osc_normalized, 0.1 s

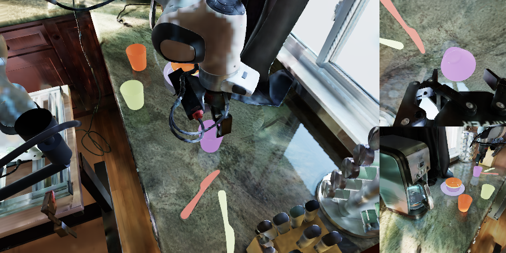R 540 -283 114, -1 0 -100, 0 100 0, 88. Camera 337 -672 679, 20 57 -80, 94 -34 -1

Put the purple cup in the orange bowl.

[0.001, 0.000, -0.035, 0.000, 0.000, 0.000, -1.00]
